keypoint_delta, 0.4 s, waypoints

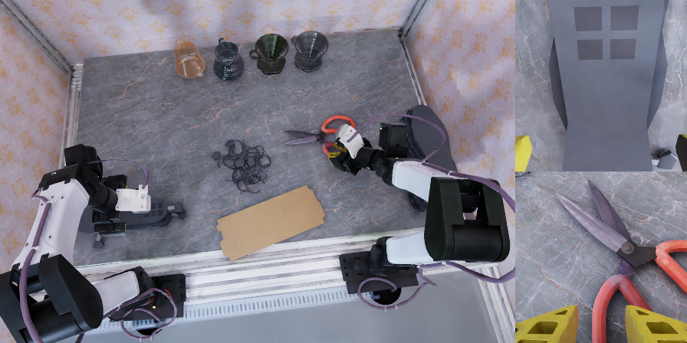R 211 834 351, -61 64 46, 59 -2 81, 28. L -371 803 177, 0 100 1, 10 1 -100, 92. Camera 878, -2 94 33, 100 2 0

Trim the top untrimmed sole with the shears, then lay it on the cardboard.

R498532500504503500500506492 L501538498502498494500500503
